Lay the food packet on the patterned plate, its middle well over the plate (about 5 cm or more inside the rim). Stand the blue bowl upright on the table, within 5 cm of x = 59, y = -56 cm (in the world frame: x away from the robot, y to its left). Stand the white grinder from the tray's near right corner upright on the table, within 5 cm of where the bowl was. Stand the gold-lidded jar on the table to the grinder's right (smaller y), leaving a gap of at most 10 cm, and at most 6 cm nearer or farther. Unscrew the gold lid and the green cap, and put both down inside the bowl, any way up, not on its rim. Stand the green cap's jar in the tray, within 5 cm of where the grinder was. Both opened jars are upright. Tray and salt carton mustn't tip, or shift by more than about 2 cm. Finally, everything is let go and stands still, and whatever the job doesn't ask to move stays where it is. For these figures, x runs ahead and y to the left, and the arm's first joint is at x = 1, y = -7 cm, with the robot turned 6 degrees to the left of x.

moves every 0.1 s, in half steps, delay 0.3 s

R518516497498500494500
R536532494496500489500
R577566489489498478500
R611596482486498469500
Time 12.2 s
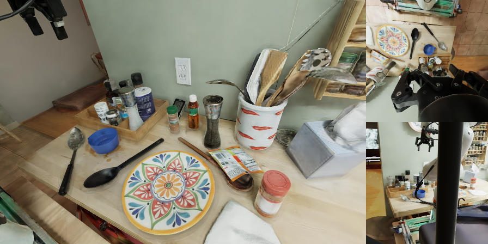C536 R418514362494599510411490543088e362461252

R636618478480496461491
R647628474479494457491
R650630473476492456485
R649628473476492456492
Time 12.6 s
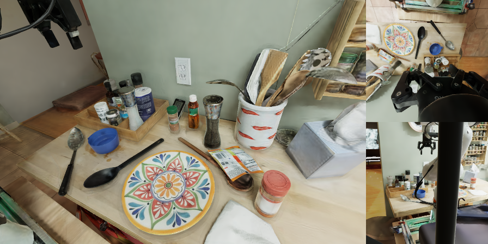C536 R428523361504600506410501544088e363459255

R649626473476492456486
R648624476477494458493
R646624478479496457487
R647626480478496455493
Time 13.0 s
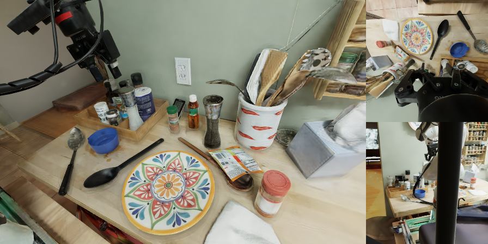C536 R450542357526597495412525541071e364456264

R646628483478496455487
R645632485479496457493
R645634492480496456487
R652632498479496452492
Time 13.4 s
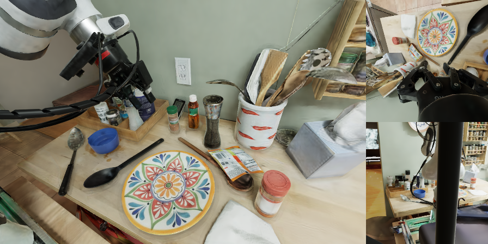C536 R472560352548586485420550533056e372453280

R646626509484498459492
R637622514489498466500
R608598522492500475500
R586574522496500480500
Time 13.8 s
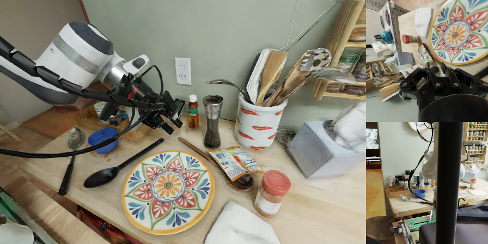C536 R491579346567570476434572523041e390454297

R557540518499500486500
R538514515500500489500
R524496512502500493500
R516488509502498493500
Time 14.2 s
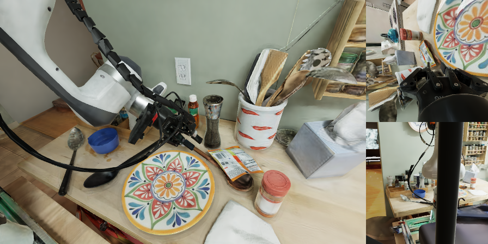C536 R504594347575560473443580519040e409461309

R514486507502498495500
R510488504
R508490503
R506492500
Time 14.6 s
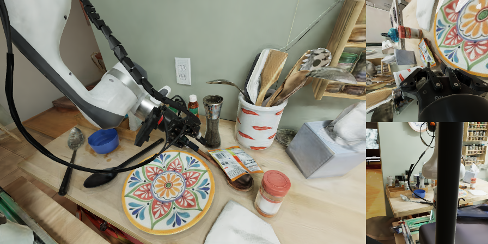C536 R507596348576559473444581519040e413464312

R504496499
hold
hold
hold
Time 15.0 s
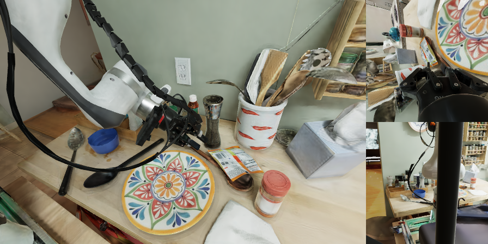C536 R508595348577558473445581519040e413464312

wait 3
R510512498
R523524497
R535536497
R544548498
R544550498
R542548498
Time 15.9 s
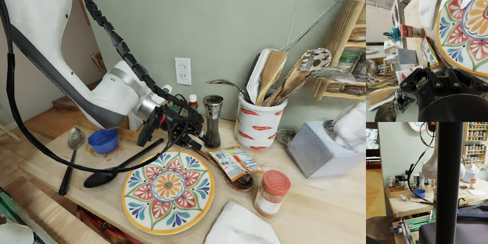C536 R510595347578557473446582519040e413464312

R538540498
R536534499
R526528500
R517524504
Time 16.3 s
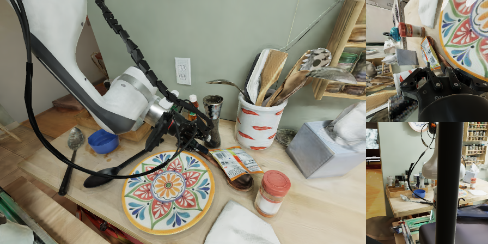C536 R515599346578556473447583518040e417467313

R509522505
R505520507
R502518506
R502518506
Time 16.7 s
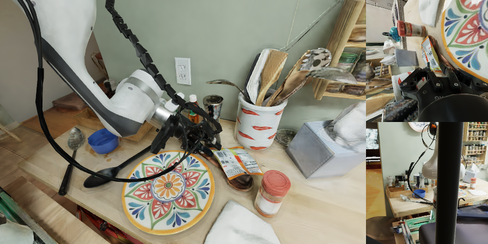C536 R519600345578556472447583518040e420469314

R503516503
R503512503
R501506502
hold
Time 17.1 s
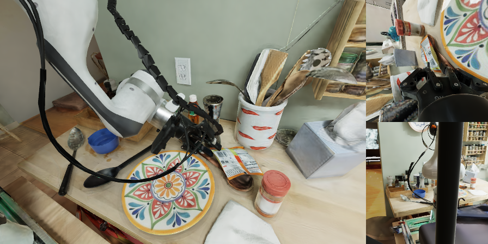C536 R519601346578557473446582519040e421469314

hold
hold
hold
hold
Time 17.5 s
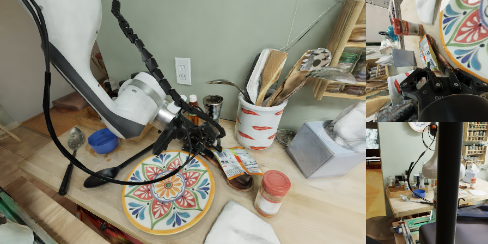C536 R519603346577558473445581519040e422470315

hold
hold
hold
R499496498
R499496498
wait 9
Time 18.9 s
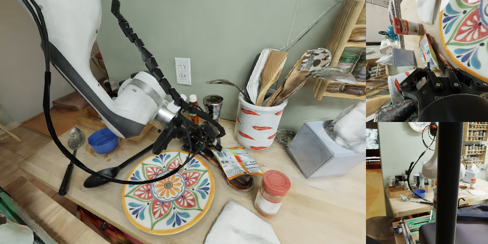C536 R519602346577558474445581519040e422470314

R501502502497498499500
R503502507497494497500
R506504510497492497500
R507506512499490496500
R506506510499494496500
R505508507
R502510506
R501510504
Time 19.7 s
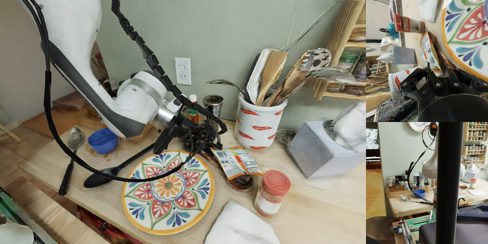C536 R520602347579557476446582516040e422470314

R501510504
R501510504
R501510504
R501510504
R501506504
R504502505
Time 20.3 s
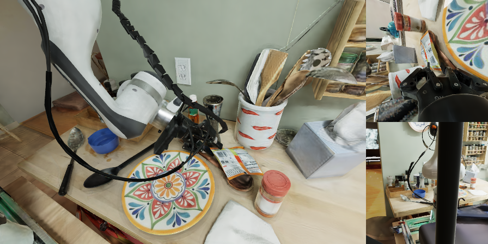C536 R520602348579556477446583516040e422470315

R506500504
R505498502
R504500500
hold
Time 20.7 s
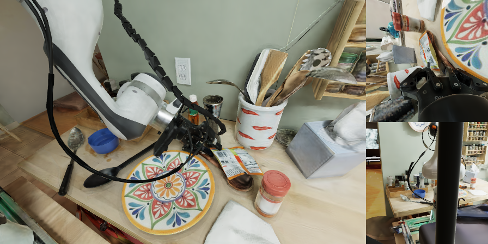C536 R520603348579556476446583516040e422471315

hold
hold
hold
hold
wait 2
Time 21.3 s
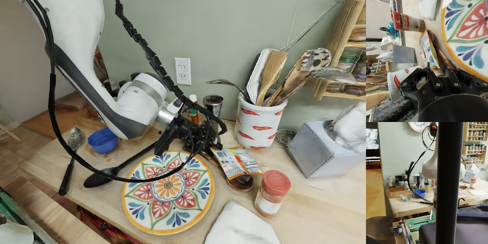C536 R520603348580556476446583516040e422471315

hold
R501500502500498500460
R500500500500498500460
R500500500501500502463
R498500501501500502472
R498500501501500502482
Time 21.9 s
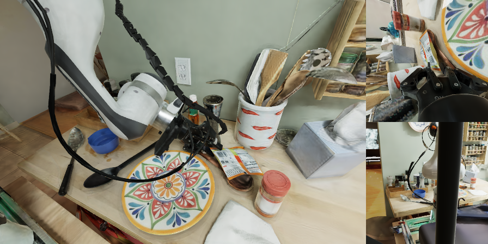C536 R520603348580556477446583515033e422471315

R497502499501500502489
R497502499501500502491
R497502499501500502492
R497502499501500502493
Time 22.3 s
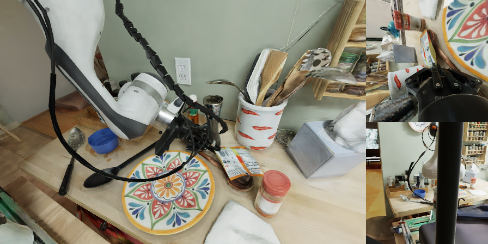C536 R521603348580555477447583515009e422471315

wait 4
R497498499
R497496499
R496490500
R495484498
R493468494
R489452489
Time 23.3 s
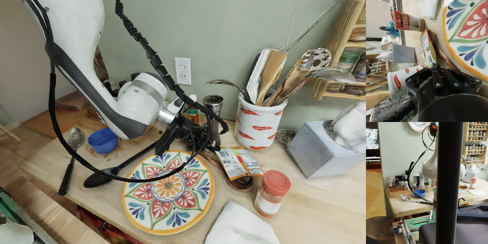C536 R521603348580556477446583516008e422471315

R486432480
R483416472
R469398461495504498493
R456386453495506498493
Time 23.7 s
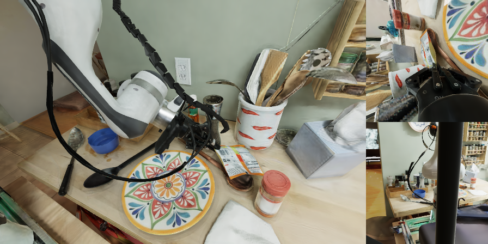C536 R520601349579557478446582517008e421470314

R419398448493508498493
R388412446493508498493
R357440449492508497493
R341460451491508495493
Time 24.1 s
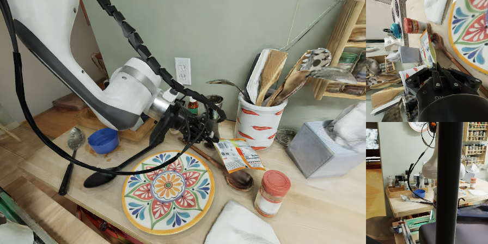C536 R518590346579557477446582519007e413464310

R336476449491510493493
R339486448492510490493
R359500448492510490493
R379510449494508490493
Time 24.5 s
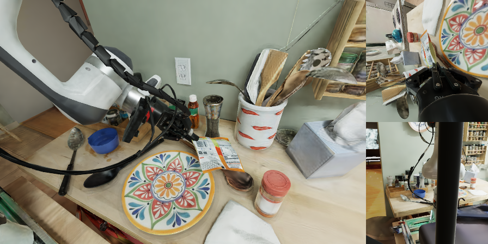C536 R500585342577559475445581520007e401457303

R413512455494506490493
R440510462496506491493
R469498471496504491493
R489486478496504491493
